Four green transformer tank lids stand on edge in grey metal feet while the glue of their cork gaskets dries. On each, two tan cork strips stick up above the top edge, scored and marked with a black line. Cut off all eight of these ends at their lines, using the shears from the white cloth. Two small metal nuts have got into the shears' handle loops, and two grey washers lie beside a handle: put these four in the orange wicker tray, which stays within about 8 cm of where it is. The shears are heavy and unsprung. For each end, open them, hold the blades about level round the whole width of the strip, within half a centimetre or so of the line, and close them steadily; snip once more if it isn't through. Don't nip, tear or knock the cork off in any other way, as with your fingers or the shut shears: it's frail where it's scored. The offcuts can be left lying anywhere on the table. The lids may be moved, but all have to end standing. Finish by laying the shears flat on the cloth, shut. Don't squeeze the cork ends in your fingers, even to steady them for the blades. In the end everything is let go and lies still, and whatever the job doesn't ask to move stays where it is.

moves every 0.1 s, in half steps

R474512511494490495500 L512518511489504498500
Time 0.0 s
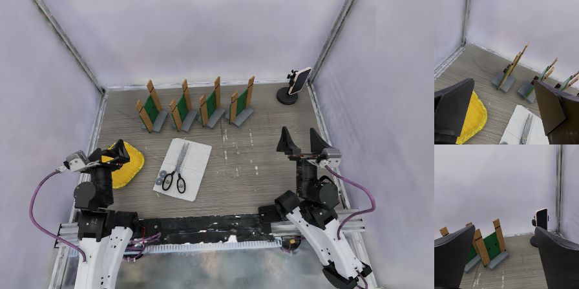C563 R561652340503456590598519506087 L405668336477487597592465517087

R447526522490482490500 L522536520477510498500
R437532526487478488500 L528544523473512497500
R430540528485478486500 L532544521469512496500
R437534524488482486500 L537534516472514495500
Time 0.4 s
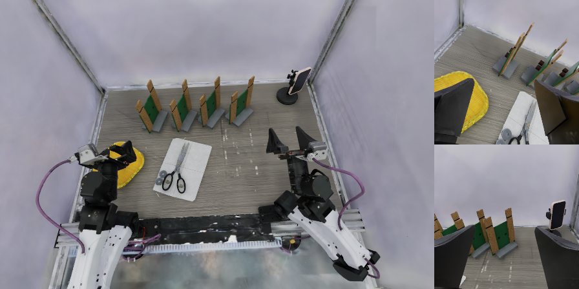C563 R550658344488464592597514518087 L409679340483505598593468518087

R441528516491482489500 L536520511476514494500
R434532512490478488500 L532518510477512492500
R434532510490476488500 L533518509477512492500
R439528507491478492500 L533512506480512492500
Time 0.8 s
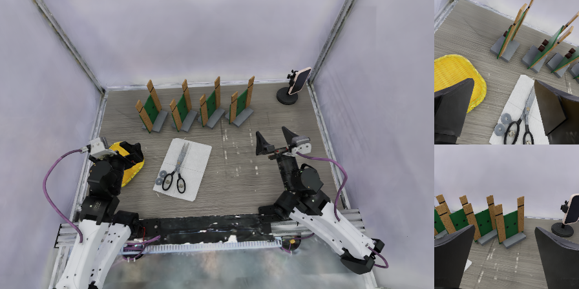C563 R540664347476473593596508527087 L413687343488522597594470518087

R431534501490474490500 L540514504477514495500
R421542497488470489500 L541516503476514494500
R426536494490470490500 L537510501479512494500
R427542490488470492500 L537516499477512495500
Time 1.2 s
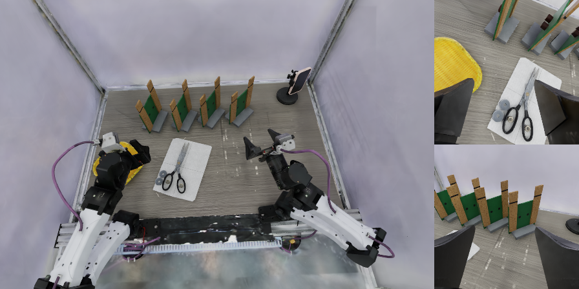C563 R530672348463483591593502538087 L418695343494538592595473517087

R429542486488470492500 L537518496474510495500
R431540483487470493500 L537512496479510497500
R430544479487468491500 L538514494476510497500
R431550477485470489500 L536516490474510498500
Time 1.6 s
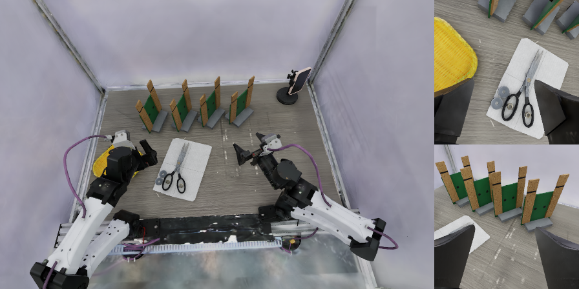C563 R521680346451492587587500549087 L424703343499555584596477516087

R437546474488470492500 L534510490477508498500
R455530480491478497500 L536514487473510500500
R475510488496488502500 L539524482469510501500
R488490492500494506500 L542532476463510504500
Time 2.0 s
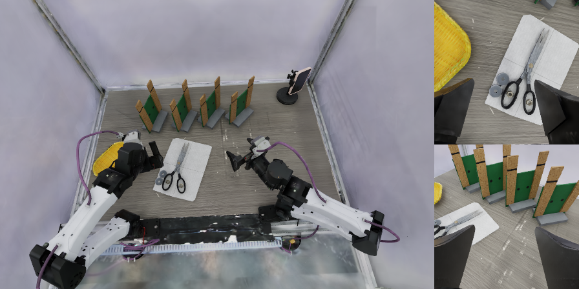C563 R514686344443500582582498557087 L429711340502569572598483514087

R493486493502496507500 L541536470459510506500
R494486495502496507500 L529516478473506502500
R496486496502496507500 L525508479476504502500
R497486497502498507500 L522504479479504502500
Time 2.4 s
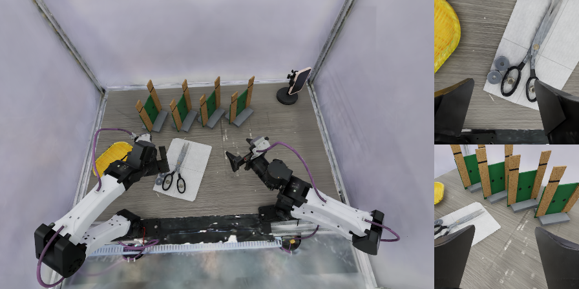C563 R514686343442500582581499558087 L433718336501581558599490512087

R497486497503498506500 L525504479477504504500
R499486499503498506500 L519500485485504502500
R500486497 L515496487487502502500
R500488497 L512490490490502502500
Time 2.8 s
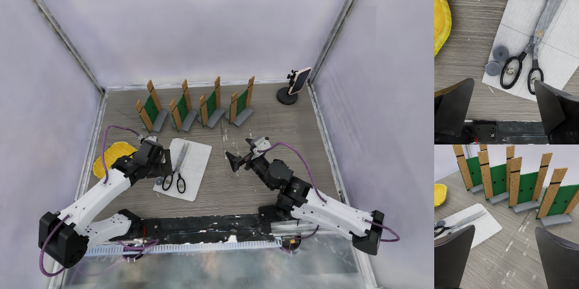C563 R514685343441499581581500559087 L435722332499587548599495510087

R500492500 L514490491490502502500
L514490491490502502500
L514490491492500500500
L514490491492500500500
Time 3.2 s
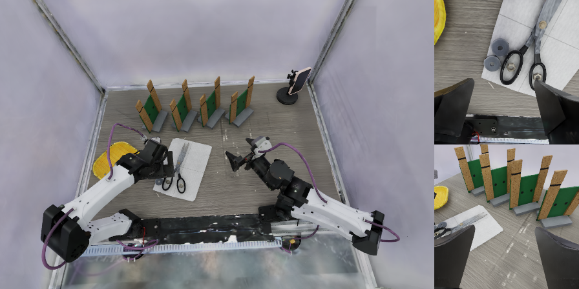C563 R514685343441497581581500559087 L436724330497591542600499509087

L514490494492500500500
L511486497
L510482501
L509478503
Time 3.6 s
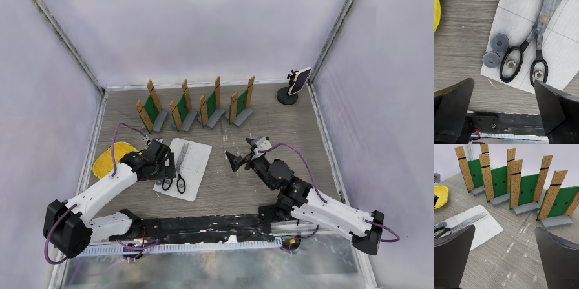C563 R513685343441498581581500559087 L437725329496592538600501508087

L509478505
L507478507
L507480507
L503488503
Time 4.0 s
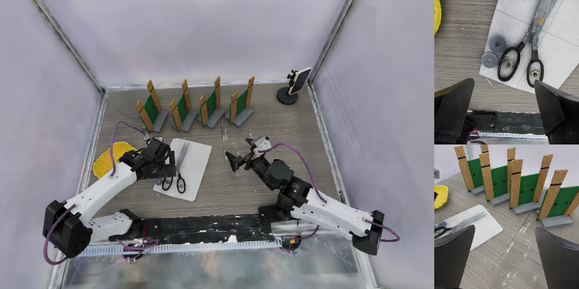C563 R513685343441498581581500559087 L438723330497592540600499509087

L501496499
hold
hold
hold
hold
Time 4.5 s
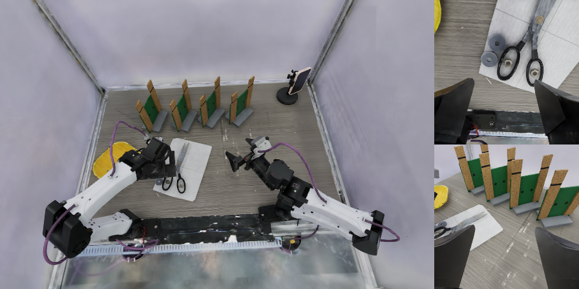C563 R513685343441498581581500559087 L438723329497592539600499509087

L492512514494490497462
L485524527487480496462
L482536537483470495471
L479546543480466495500
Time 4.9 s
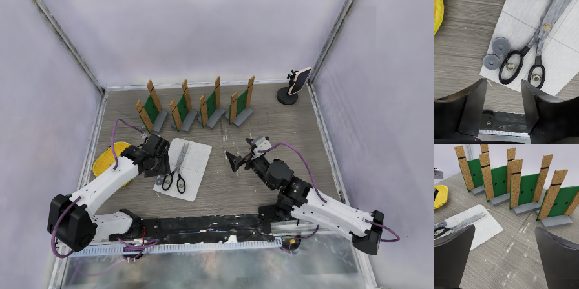C563 R513685343441498581581500559087 L436726332494594532598500518049

L485544543483468492500
L489536541487472491500
L493530537490476490500
L497528527495484493500
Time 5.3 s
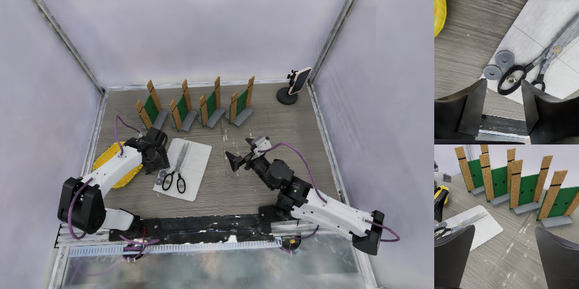C563 R513685343441498581581500559087 L433731337493597523595500531049

L499526518497490494500
L499526513498494496500
L496528510
L495532506497494500500
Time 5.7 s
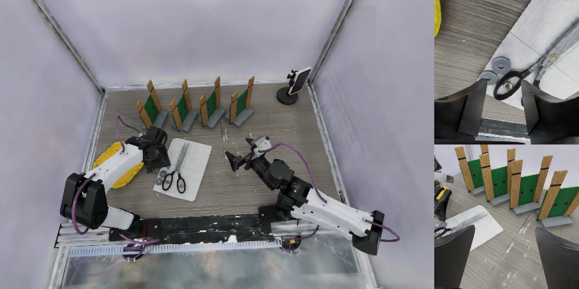C563 R513685343441498581581500559087 L434733339494597523594497533049

L494534503497494500500
L493534499496496502500
L491532495494496500500
L490528490493496502500
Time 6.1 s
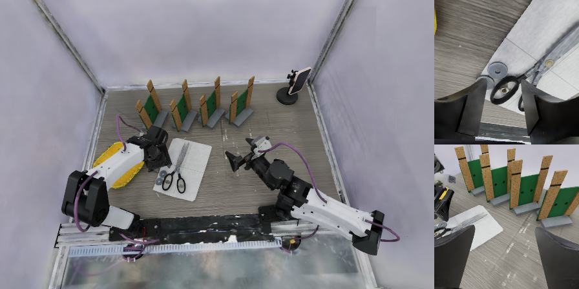C563 R513685343441498581581500559087 L435734341495597524594496534049

L487528488493496502500
L487526485493498502500
L487526485493498502500
L488522486493498502500
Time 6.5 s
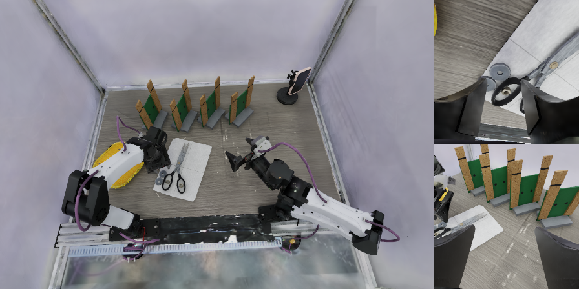C563 R513685343441498581581500559087 L433736340494597523593497536049

L494514492
L499506499
hold
hold
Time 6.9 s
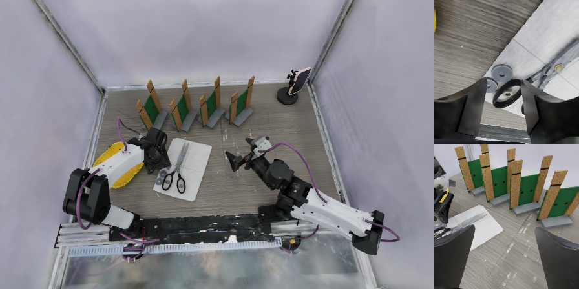C563 R513685343441498581581500559087 L433738339494597522593498536049

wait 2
L496502499
L493506499500500503500
L494510500
L496514502
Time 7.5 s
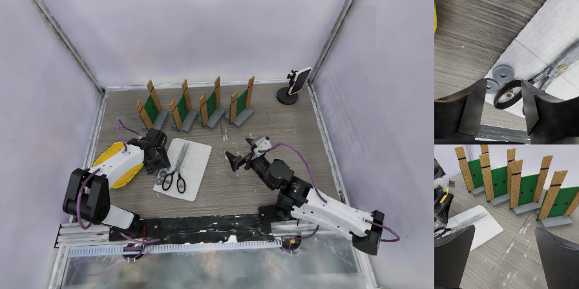C563 R513685343441498581581500559087 L433738339494598521593498537049

L497516503
L497518503
L497516503
L499514504
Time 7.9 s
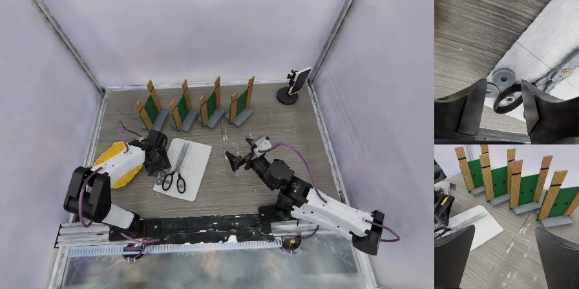C563 R513685343441498581581500559087 L433741339494598521593498537049

L497516506
L497512506
L499508504
L497502506
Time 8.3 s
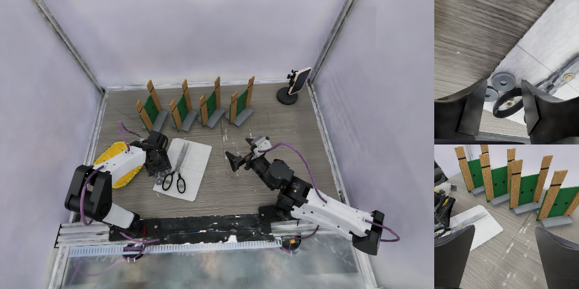C563 R513685343441498581581500559087 L433743339494598521593498537049

L496500504
L497500503
L496500502
hold
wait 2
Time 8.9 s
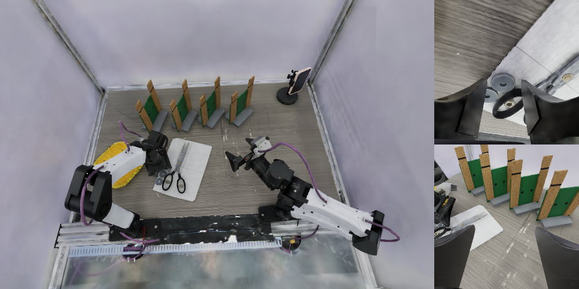C563 R513685343441498581581500559087 L433743339494597522593498536049

L497500500499500501460
L499500501499500501460
L500500500500500500462
L500498500500500500468
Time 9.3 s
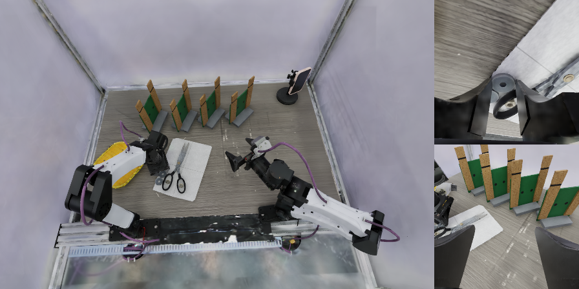C563 R513685343441498581581500559087 L432743339493597521593498536033

L500498500500500500468
L500498500500500500468
L500480500
L499462501
L485442505500506500490
L472426515503514500490
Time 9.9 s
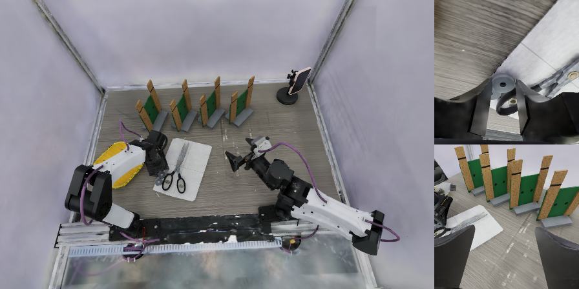C563 R513685343441498581581500559087 L431741338492598518593501535033

L449426529504526498490
L433436534506536497490
L447454527504536496490
L446466526504542496490
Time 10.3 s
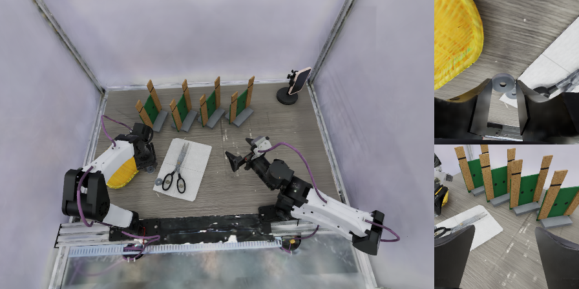C563 R513685343441498581581500559087 L419736342492598519596503527033

L447470530505550494490
L448470536507548493490
L436474542508548494490
L435478543505552494490
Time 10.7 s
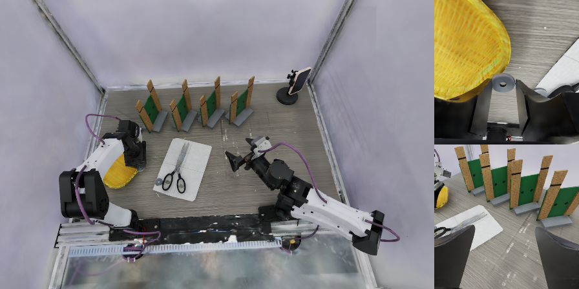C563 R513685343441498581581500559087 L408734344496598519600502509033

L445484542505550494490
L439484545505552494490
L438482543507554493490
L442482545507552493490
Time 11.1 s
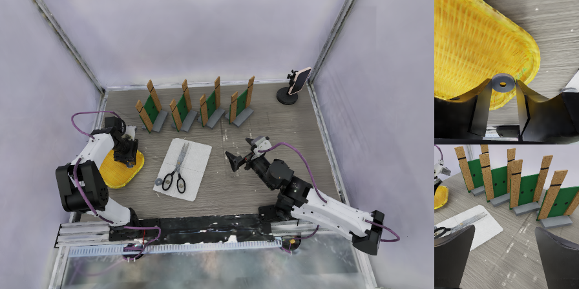C563 R513685343441498581581500559087 L396734349500598519599502490033

L438482543507552493490
L438484543507554493490
L448484539507550493490
L451492539507546493490
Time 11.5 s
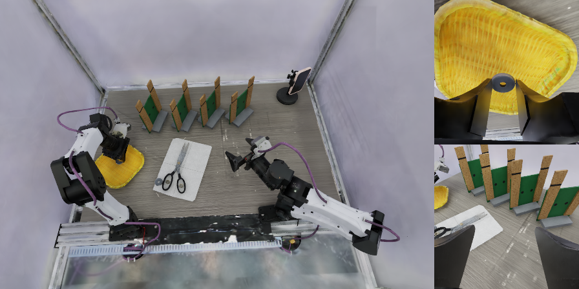C563 R513685343441498581581500559087 L384735353504598518596501471033

L462498533507542493490
L467500532507538493490
L480496528507528493490
L494498524507520493490
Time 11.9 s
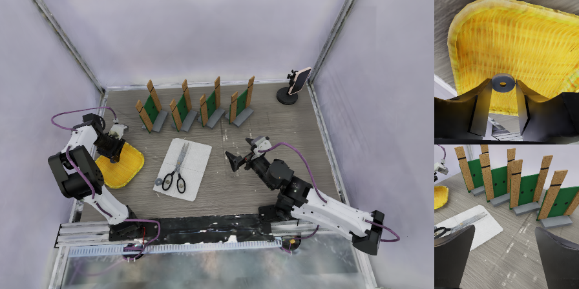C563 R513685343441498581581500559087 L377737355507599516590501457033

L505502524510514493490
L509506522508510491490
L509510522510506493490
L509512519508504491490
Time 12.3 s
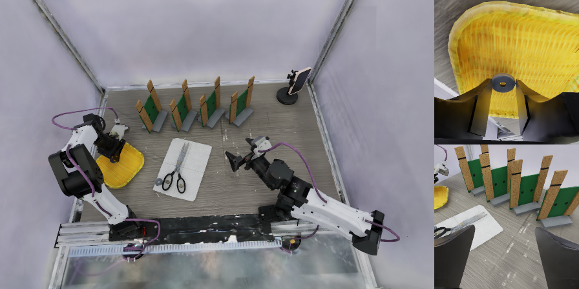C563 R513685343441498581581500559087 L377739356508598516588501453033

L508514518508504491490
L509516514507504493490
L512518511505504491490
L514512508505502491490
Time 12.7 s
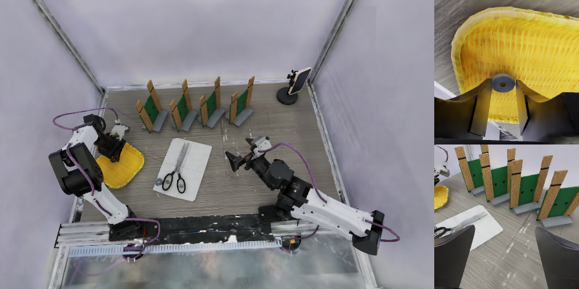C563 R513685343441498581581500559087 L376741357507598517588501452033

L514506508505502491490
L514502508505502491490
L514502508505502491490
L516502506505502491490
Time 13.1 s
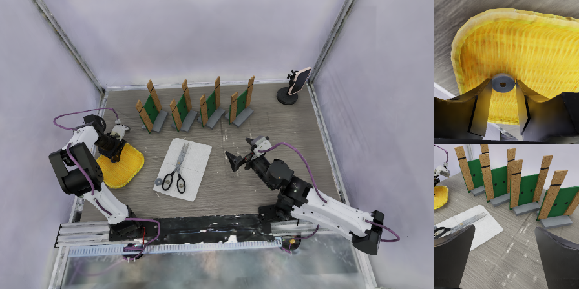C563 R513685343441498581581500559087 L376742357508598517588502452033

L516502506505502491490
L513502504504502493490
L510498504503500494490
L506498503
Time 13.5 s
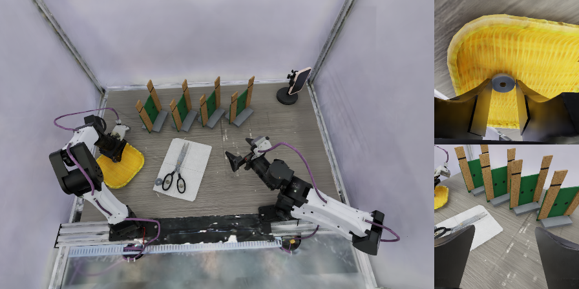C563 R513685343441498581581500559087 L378742357511598518588499452033

L503498503
hold
hold
hold
L499498499500500500518
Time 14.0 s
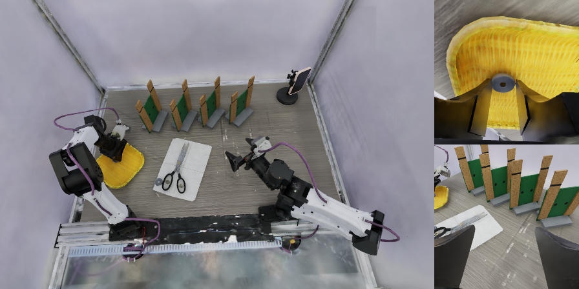C563 R513685343441498581581500559087 L378742358512598519587499452033

L497498500500500500518
L500498500500500500517
L499498499
hold
